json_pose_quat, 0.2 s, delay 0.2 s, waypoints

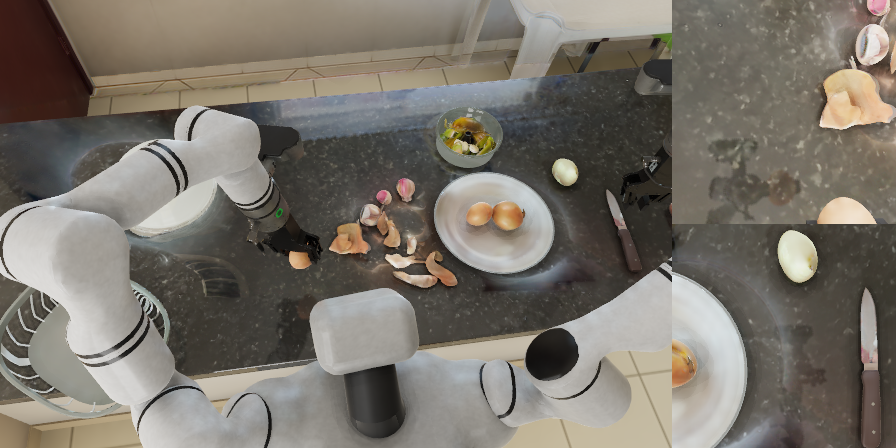R 273 -478 163, 0 -1 -100, -12 -99 1, 20. L 277 71 114, 4 -24 -97, -40 -89 20, 40. Camera -137 69 883, 52 -7 -85, -13 -99 0
{"right": {"position": [0.273, -0.478, 0.163], "rotation": [0.003, 0.998, -0.062, -0.002], "gripper": 0.020}, "left": {"position": [0.277, 0.071, 0.114], "rotation": [0.113, 0.972, -0.203, 0.043], "gripper": 0.040}}

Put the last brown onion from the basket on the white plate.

{"right": {"position": [0.273, -0.478, 0.164], "rotation": [0.001, 0.998, -0.061, 0.000]}, "left": {"position": [0.281, 0.006, 0.113], "rotation": [0.131, 0.945, -0.294, 0.060], "gripper": 0.000}}
